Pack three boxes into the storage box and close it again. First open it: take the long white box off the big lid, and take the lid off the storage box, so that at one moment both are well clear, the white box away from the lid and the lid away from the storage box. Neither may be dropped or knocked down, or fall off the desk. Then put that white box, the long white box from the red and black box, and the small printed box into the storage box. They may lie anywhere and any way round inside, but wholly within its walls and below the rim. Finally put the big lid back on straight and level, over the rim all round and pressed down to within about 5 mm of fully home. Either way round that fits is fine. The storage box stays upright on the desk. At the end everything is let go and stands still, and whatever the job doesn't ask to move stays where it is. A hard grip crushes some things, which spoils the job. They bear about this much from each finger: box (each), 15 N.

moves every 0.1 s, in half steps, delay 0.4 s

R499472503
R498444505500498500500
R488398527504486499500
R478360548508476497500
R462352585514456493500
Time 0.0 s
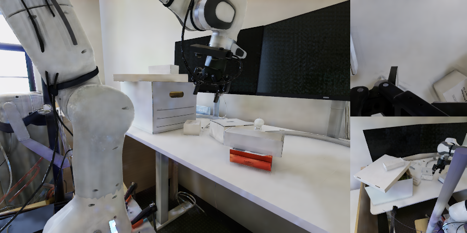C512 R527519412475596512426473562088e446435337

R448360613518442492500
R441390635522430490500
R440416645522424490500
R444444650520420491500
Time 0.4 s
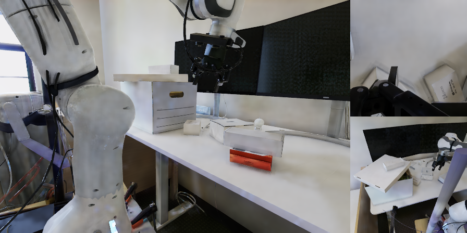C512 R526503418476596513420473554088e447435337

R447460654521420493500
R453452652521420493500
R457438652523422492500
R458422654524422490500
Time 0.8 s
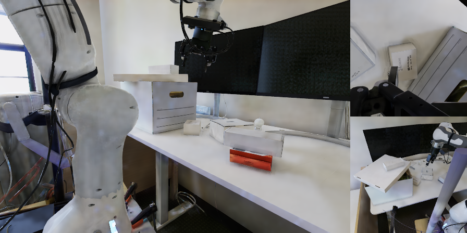C512 R516488438478596516405476518088e449435340

R452410656524422490500
R444414657522420490500
R439420661522418490500
R440444658521422493500
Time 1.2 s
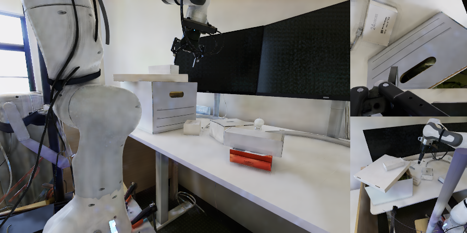C512 R508482457477596518404480482088e455435349

R441464655519426494500
R452498626513442495500
R462522600509458497500
R480522560506474498500
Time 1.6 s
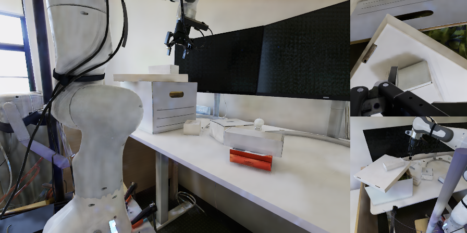C512 R497469482476595521420493440088e462438364

R494508532504484499500
R501494516504492499500
R503488508504496499500
R501490504
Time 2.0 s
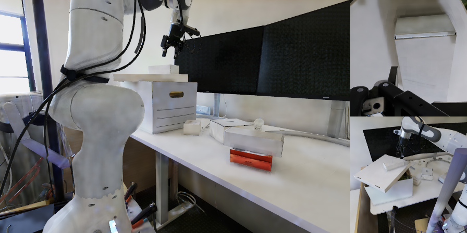C512 R490471497473594520435498424088e466442376

R501494504
R501496502
hold
hold
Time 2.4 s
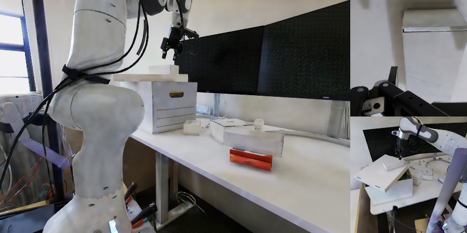C512 R490472499473594520438499421088e467443379

hold
hold
hold
hold
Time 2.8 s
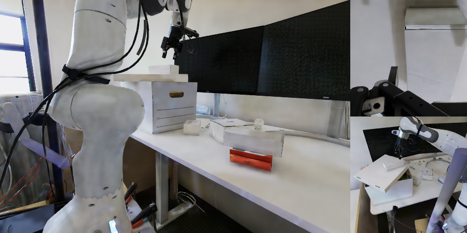C512 R490471500473594521439500421088e467443379

hold
hold
hold
hold
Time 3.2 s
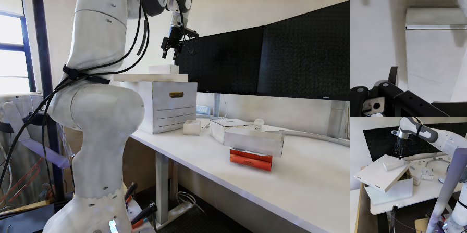C512 R490471500473594521439500421088e467443380

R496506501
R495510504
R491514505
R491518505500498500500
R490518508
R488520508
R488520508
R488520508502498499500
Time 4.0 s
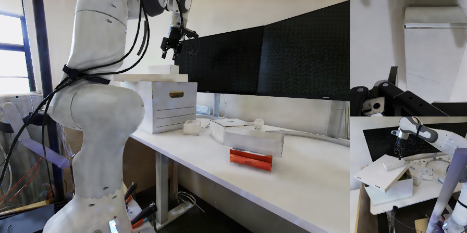C512 R489472500472594520440499420088e467444380

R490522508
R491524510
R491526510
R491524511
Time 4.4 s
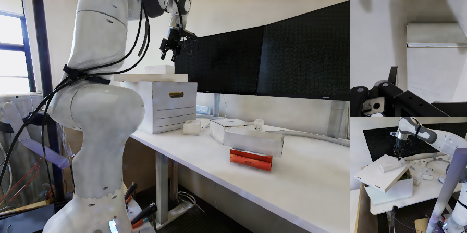C512 R487474501471594519441498419088e467444381

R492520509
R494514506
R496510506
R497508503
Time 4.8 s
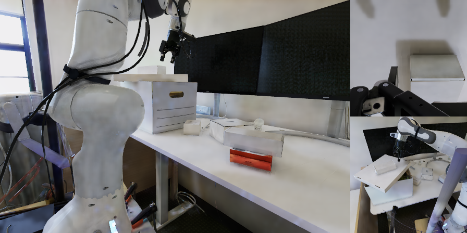C512 R486476501471594518441497419088e467444381

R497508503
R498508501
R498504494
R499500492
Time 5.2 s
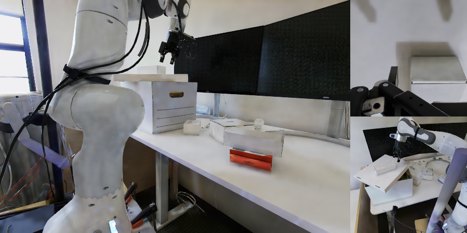C512 R486477502471594518441498419088e467444381

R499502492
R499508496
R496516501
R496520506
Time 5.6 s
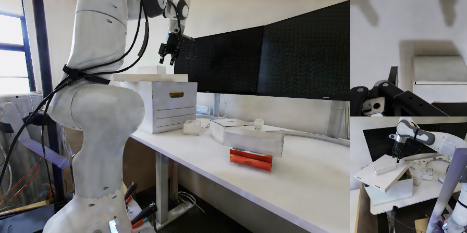C512 R485478503472594520441499419088e466443380

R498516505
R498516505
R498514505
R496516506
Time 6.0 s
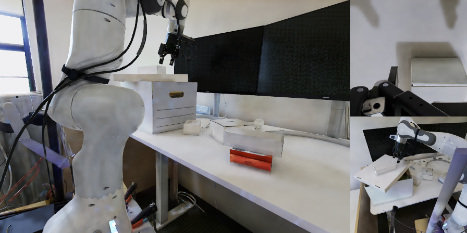C512 R485479502472594520441500419088e466443378

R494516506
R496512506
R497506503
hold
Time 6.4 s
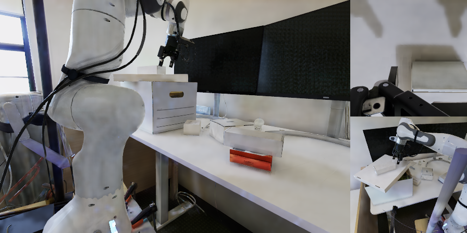C512 R484482503472594520441500419088e465442378

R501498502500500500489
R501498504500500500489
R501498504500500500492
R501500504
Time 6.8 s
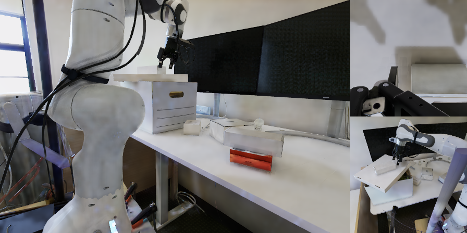C512 R484484503472594520441499419088e465442378

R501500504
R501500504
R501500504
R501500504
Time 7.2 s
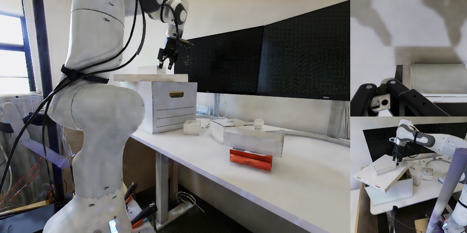C512 R484483503472594520441500419077e465442378

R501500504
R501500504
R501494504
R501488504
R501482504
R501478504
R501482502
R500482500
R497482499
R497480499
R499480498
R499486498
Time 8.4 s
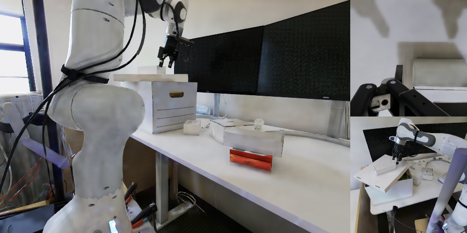C512 R484480504473594522441502419077e465442378

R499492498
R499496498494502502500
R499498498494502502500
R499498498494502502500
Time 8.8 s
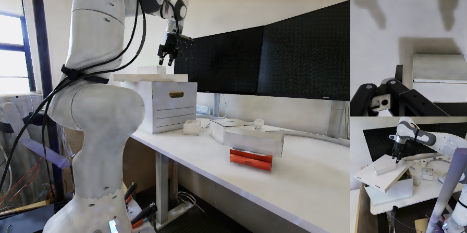C512 R484478504473594522442502419077e465442378

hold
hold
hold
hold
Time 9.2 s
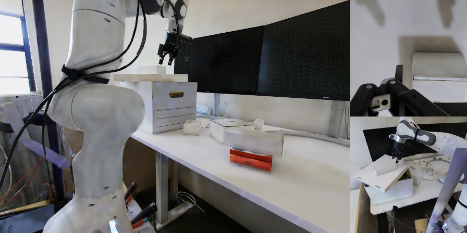C512 R484477503473594521442501419077e465443379

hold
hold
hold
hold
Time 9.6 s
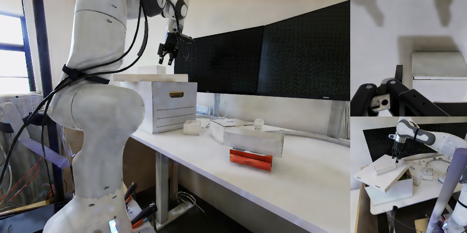C512 R484477504472594520441500419077e466443380

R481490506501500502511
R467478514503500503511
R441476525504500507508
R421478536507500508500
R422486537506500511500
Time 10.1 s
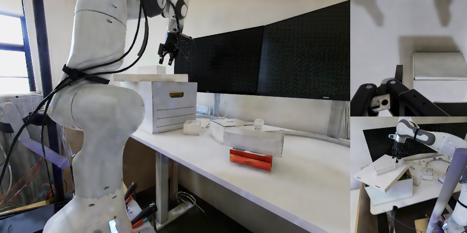C512 R484477504472594520441500419078e466443380

R430490541508500510500
R457494534507502508500
R480496528507502508500
R493496522506502506500
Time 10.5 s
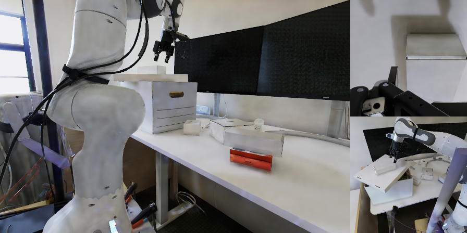C512 R476474506471593521441500419088e465444381

R498496518506502506500
R497494516506502506500
R497494516506502506500
R499496511506502504500
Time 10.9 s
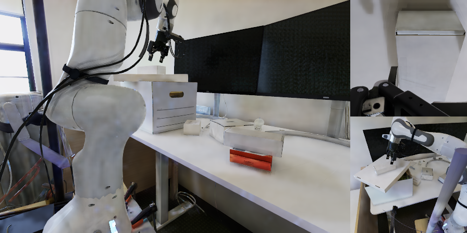C512 R469474508469593521441499419088e464444382

R503498508
R501500502
R500502500
hold
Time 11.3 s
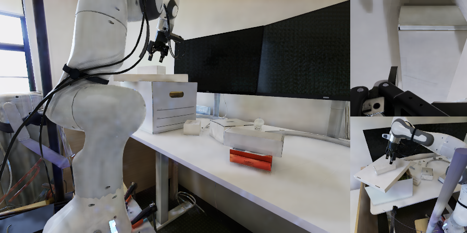C512 R469473510467592523441499419088e464444382

R501504496
R501504496
R501504496
R499504496
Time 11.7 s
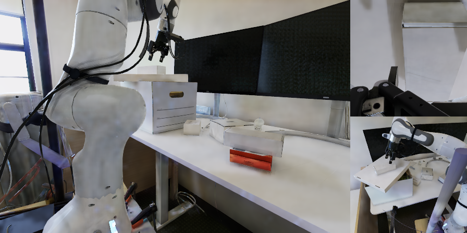C512 R469473511467591524440500420088e464444382

R499502496
hold
R499498496
R499498496
R499498496
R499498496
R499498496
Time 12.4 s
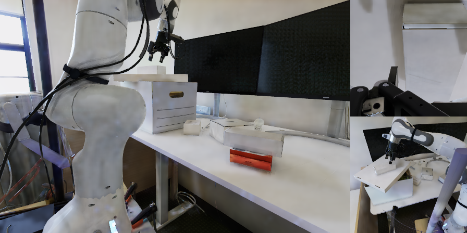C512 R469473511467591524440500420088e464444382

hold
hold
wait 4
R499504503
R496510506
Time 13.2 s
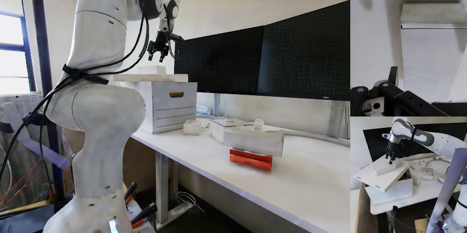C512 R469473510467591524440500420088e464444382

R492514509500498500500
R491514510
R489514510
R489516510
R487518513500498500500
R489518512
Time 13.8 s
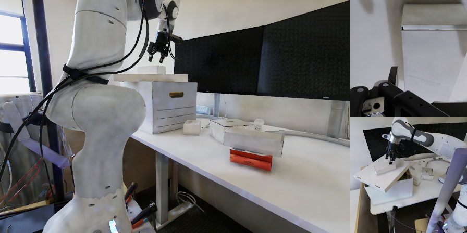C512 R468475511467591524441500419088e464444382

R491512510
R492506509
R494502508
R494502508
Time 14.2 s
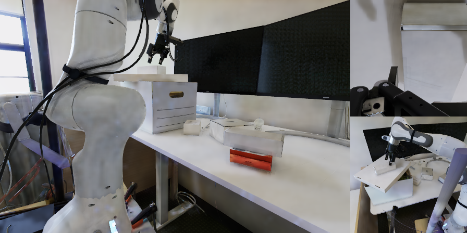C512 R467477512467591524441500419088e464444382

R494502508
R494502508
R498502507
R500502506
R500508506
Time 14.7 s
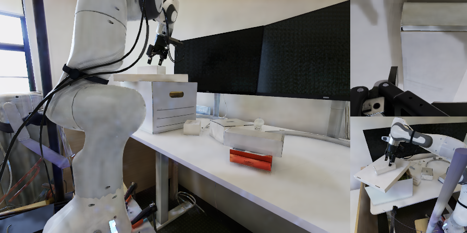C512 R467477512467591524441500419088e464444382

R498512507
R496514508
R496518506
R497516503
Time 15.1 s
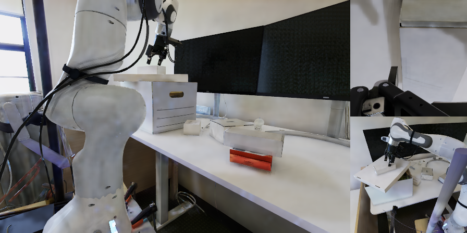C512 R466478512467591524442500419088e463444382

R496516501
R496516501
R496518499
R494518500
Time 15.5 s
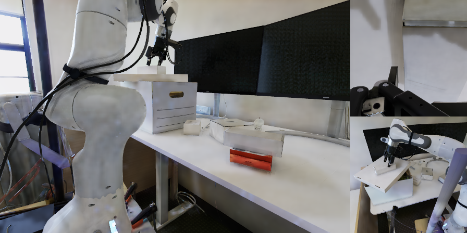C512 R465480514466591524442500419088e463444383

R496516499
R497510497
R499504496
R501502496499500498489
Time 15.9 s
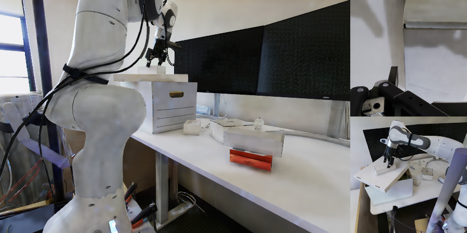C512 R465482515466591524442500419088e463444383

R501500496499498498489
R501500496499498498492
R501500496
R501500496
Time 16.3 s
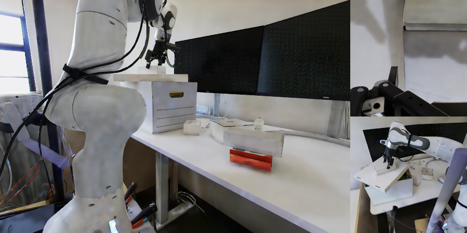C512 R464483515466591524442500419086e463444383

R501500496
R501500496
R501500496
R502500495
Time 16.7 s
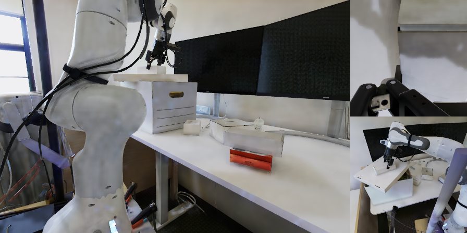C512 R464483515466591524442500418077e463444383

R502500495
R502494495
R501488496
R501482496
R501476496
R501472496
R501468497
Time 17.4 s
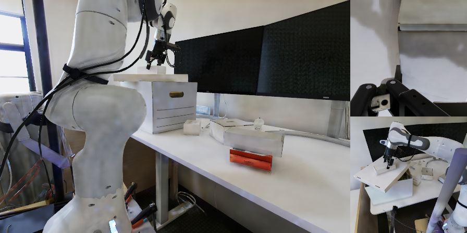C512 R464483515467591524442500418077e463444383

R502468499
R502468499
R503476501
R501482504
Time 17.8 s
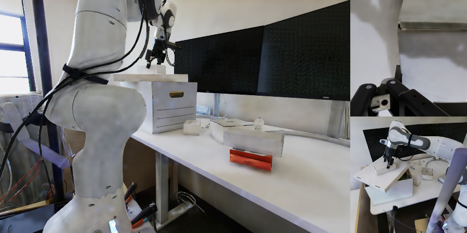C512 R464481514467591524443501418077e463444383

R501488504
R502492506
R502492506
R502492506497504503500
